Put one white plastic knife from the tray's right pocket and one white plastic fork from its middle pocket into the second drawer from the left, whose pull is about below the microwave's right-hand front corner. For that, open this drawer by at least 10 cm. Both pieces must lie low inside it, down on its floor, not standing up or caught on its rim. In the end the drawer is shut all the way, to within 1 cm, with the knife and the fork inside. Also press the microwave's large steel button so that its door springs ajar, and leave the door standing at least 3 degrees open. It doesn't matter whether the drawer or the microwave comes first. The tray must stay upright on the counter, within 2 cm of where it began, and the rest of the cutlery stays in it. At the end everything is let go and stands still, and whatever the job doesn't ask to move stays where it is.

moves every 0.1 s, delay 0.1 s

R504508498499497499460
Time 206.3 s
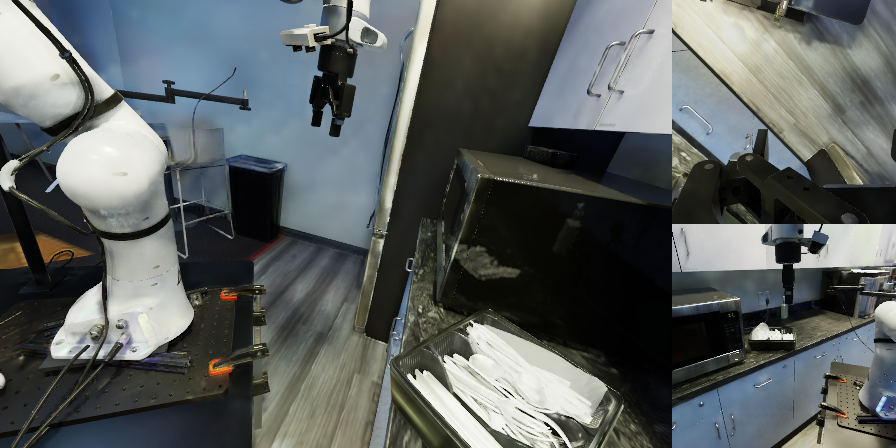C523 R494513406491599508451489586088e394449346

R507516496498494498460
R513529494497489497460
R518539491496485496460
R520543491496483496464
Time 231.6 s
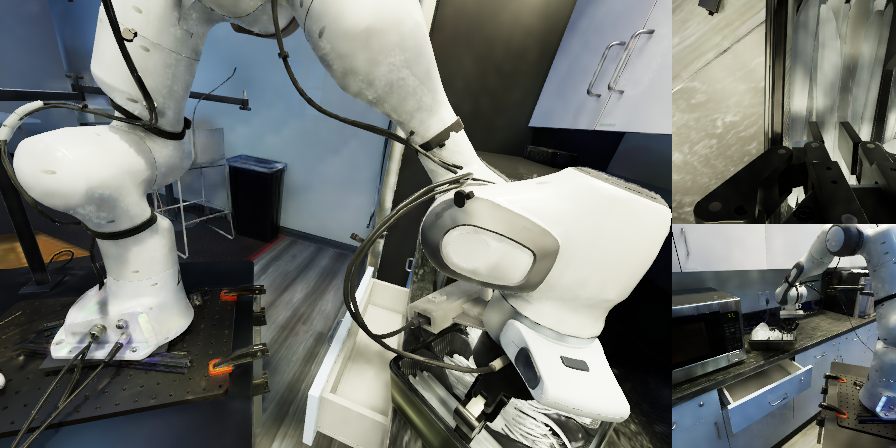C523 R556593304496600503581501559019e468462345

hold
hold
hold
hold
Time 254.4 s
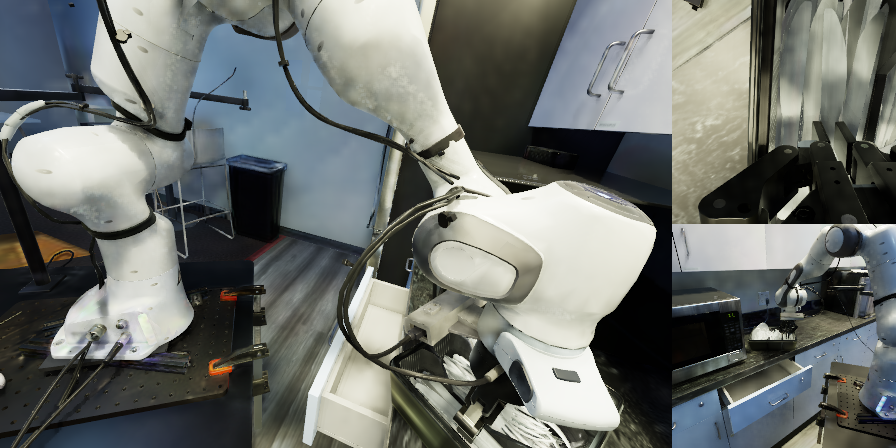C523 R558596306501600506579495562012e469463344

R501504500500500500489
R501504500500500500489
R501504500
R501504500
R501504500
R501504500
R501502500
R501500500
R501496500
R500492501
R500482502
R500472504
R499457506
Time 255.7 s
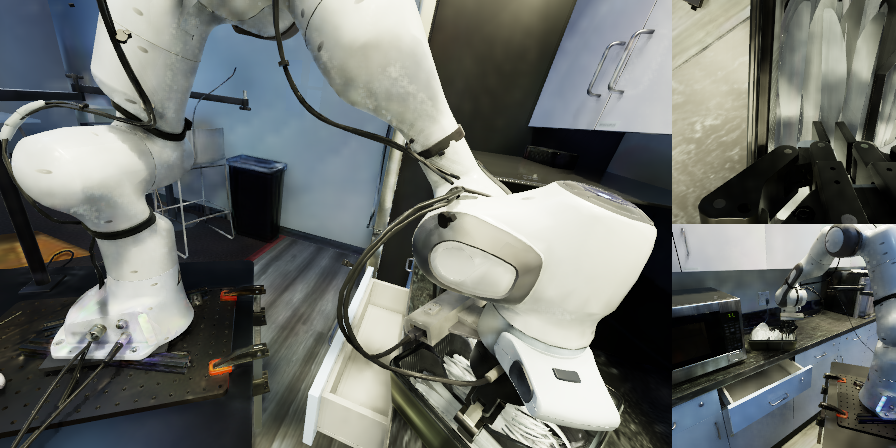C523 R559595306502600506579495562012e468463344

R497443508
R494442508
R490447508
R488462505499501504490
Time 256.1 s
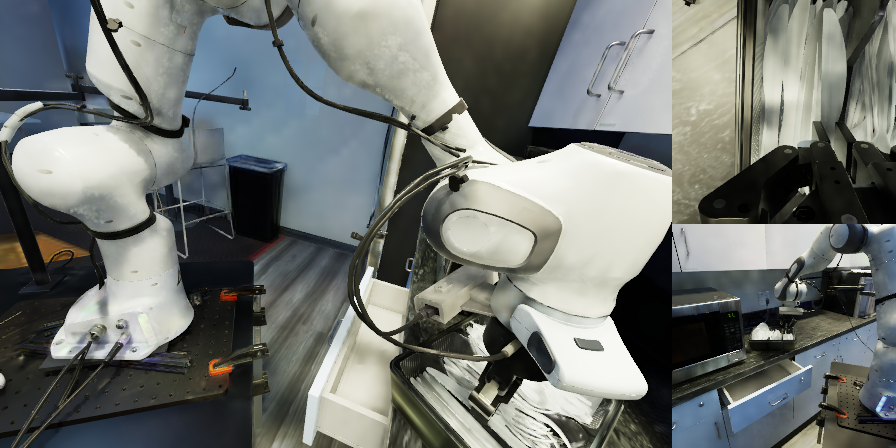C523 R561584308505600507577492563012e464460345

R487476503499502504490
R487485501499502504490
R488488501499502504490
R488489501499502504490
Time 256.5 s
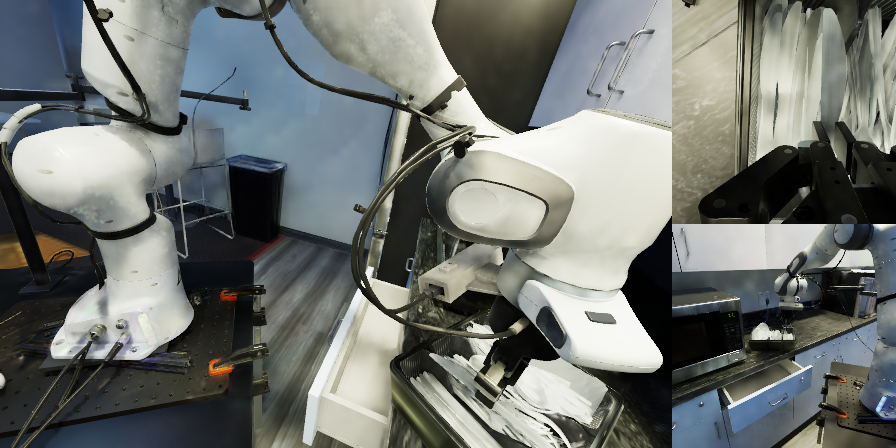C523 R561581308505600507577492563012e462458345

R488489501499502504490
R490488501499502503490
R493489501
R496493501
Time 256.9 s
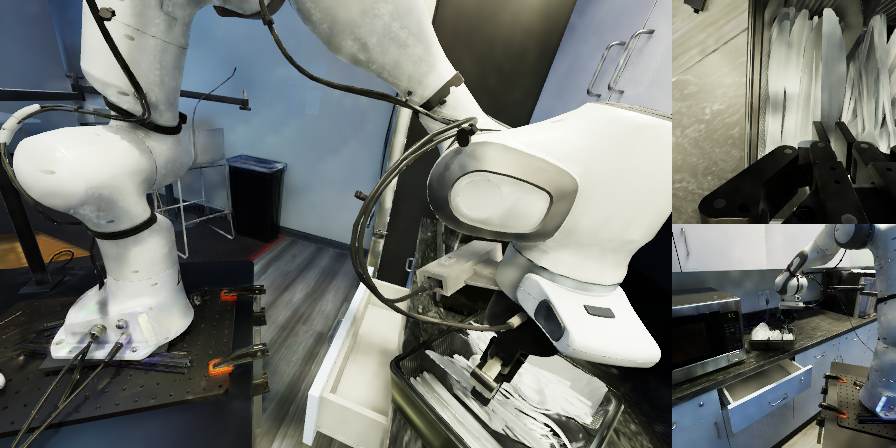C523 R559579308501600507578495562012e461457346

R497498501
R498502501
R498504500
R499503500
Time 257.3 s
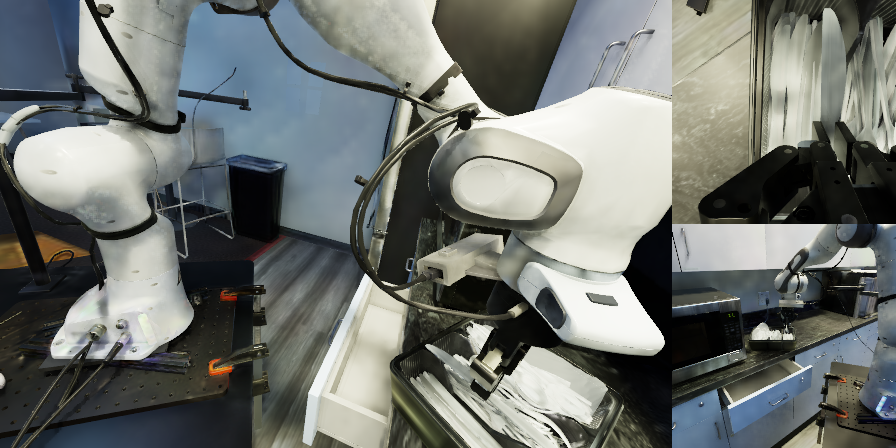C523 R558577309501600507579495561012e460457346

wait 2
R502501499
R502500499
R502500499
R502500499
R502500499
R501498504499497499490
R500495509499494499490
R498489521498487498490
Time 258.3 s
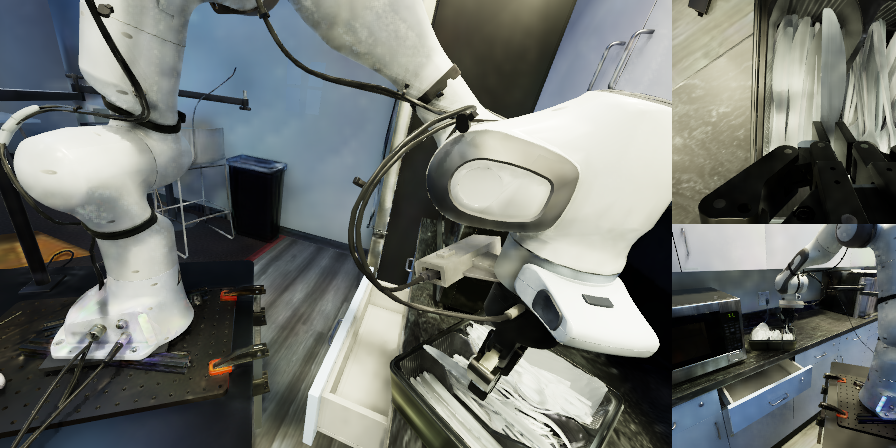C523 R558578309500600506578496562012e459456347

R495484531497480498490
R492483540497475497490
R489484544496472497490
R488489545496471497490
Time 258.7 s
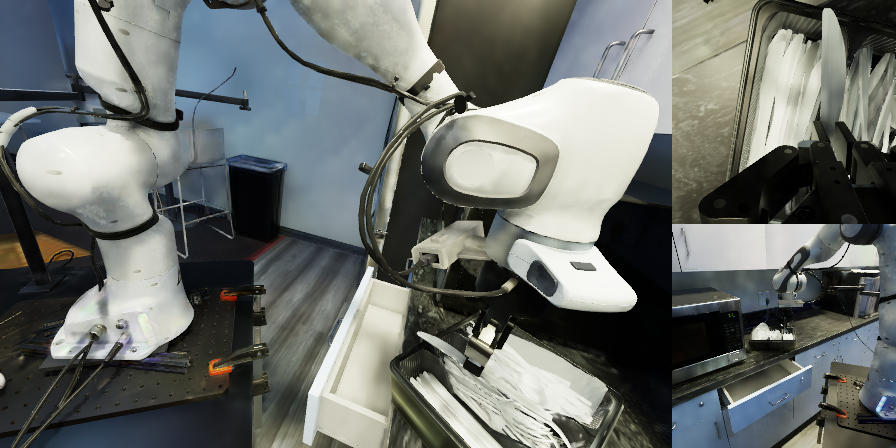C523 R558574318501600502564498577012e455454349

R487493543496470497490
R487496542497470497490
R487498541497470497490
R488498540496470497490
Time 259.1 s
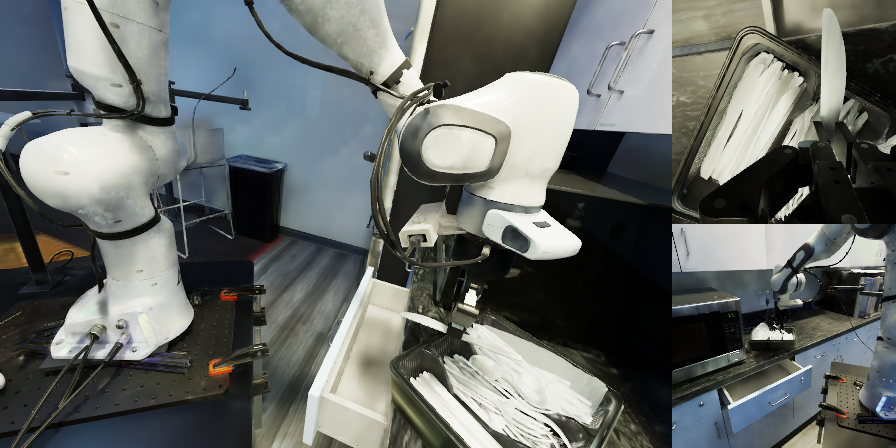C523 R555572331503600499540500592012e450451352

R488498540496470497490
R489498540496470497490
R489498540496470497490
R490500539496470498490
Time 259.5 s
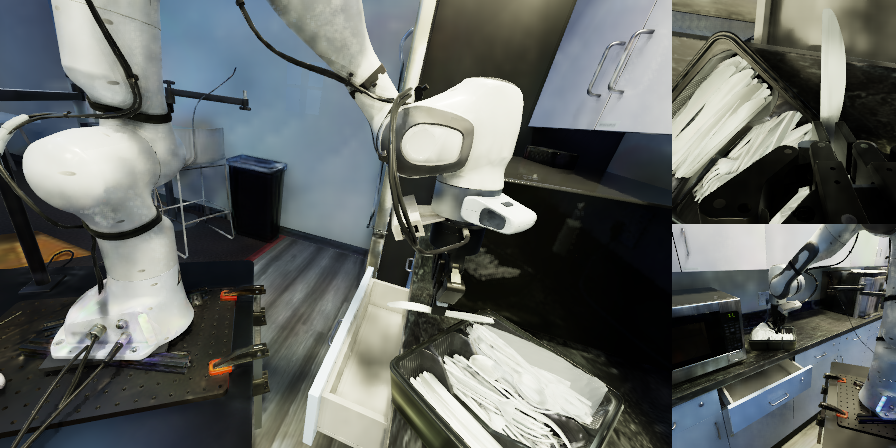C523 R552573344506600495513504599012e446449355

R490502539496470498490
R490506539496470498490
R491509538496470497490
R491511538496470497490
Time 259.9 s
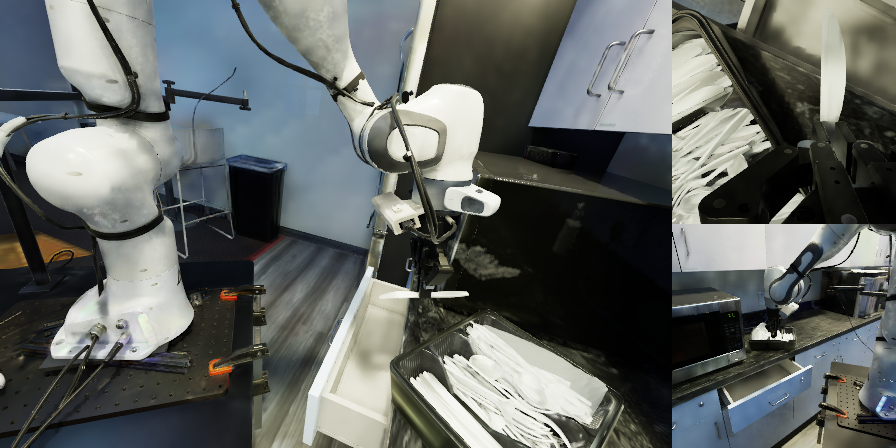C523 R550575356509599493484509598012e443449357

R491512538496470497490
R491512538496470498490
R492512538496470498490
R493513537496470498490
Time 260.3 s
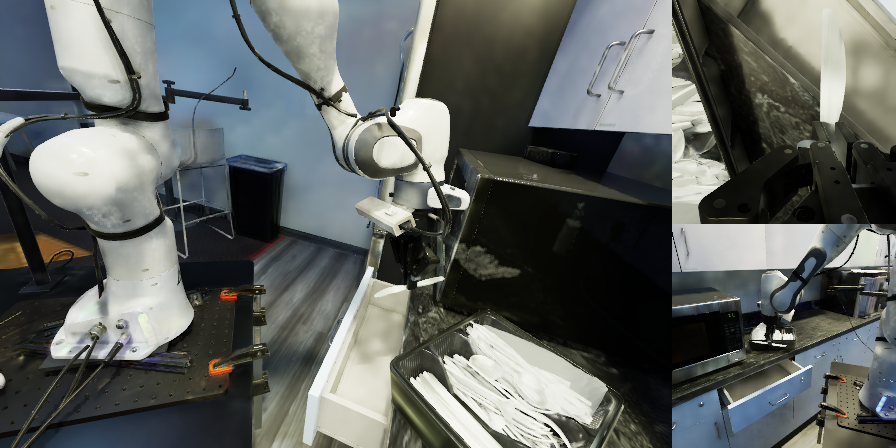C523 R547579367513599491458514590012e443448359

R494514537496470498490
R496521534496472498490
R499528532496474498490
R503538525497479499490
